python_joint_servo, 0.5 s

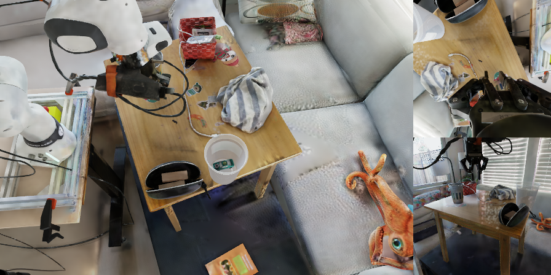R joints 10 -28 -15 -133 -4 110 -76, 424 -47 176, 6 6 -100, -96 28 -5, 33. Camera 539 -530 838, 3 45 -89, 100 -8 0
arm.servo_j([0.170, -0.487, -0.266, -2.323, -0.071, 1.920, -1.327])
arm.gripper.move(0.033)

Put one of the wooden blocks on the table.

arm.servo_j([0.182, -0.150, -0.644, -2.048, 0.045, 1.878, -2.074])
arm.gripper.move(0.032)
